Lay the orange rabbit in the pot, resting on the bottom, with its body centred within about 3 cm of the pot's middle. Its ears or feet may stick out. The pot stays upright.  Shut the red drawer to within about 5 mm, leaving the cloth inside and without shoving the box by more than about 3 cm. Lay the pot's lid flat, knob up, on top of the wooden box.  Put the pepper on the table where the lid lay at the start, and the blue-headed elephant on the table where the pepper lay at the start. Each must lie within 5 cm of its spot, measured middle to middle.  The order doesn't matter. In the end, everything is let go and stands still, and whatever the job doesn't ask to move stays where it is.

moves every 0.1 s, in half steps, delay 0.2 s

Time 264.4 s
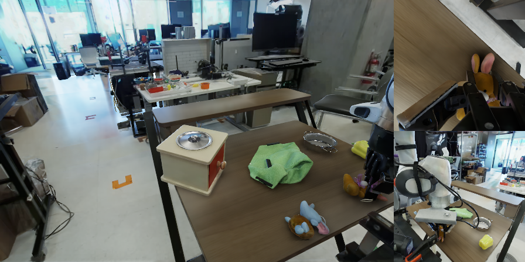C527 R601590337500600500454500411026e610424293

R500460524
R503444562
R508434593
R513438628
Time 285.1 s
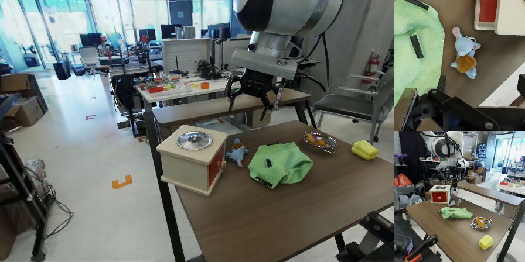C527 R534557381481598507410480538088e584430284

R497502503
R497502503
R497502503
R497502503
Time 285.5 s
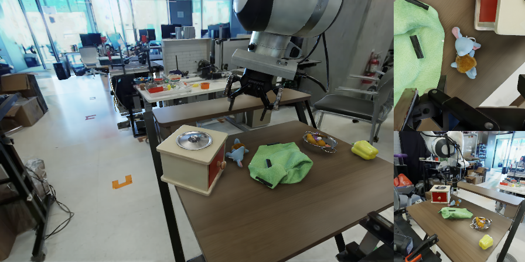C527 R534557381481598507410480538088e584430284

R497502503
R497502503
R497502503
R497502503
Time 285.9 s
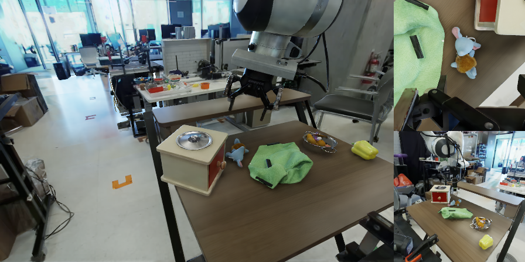C527 R534557381481598507410480538088e584430284

R497502503
R497502503
R497502503
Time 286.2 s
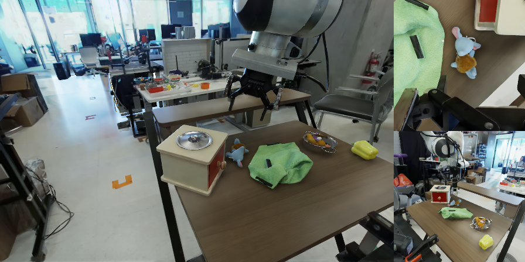C527 R534557381481598507410480538088e584430284

R497502503
R497502503
done
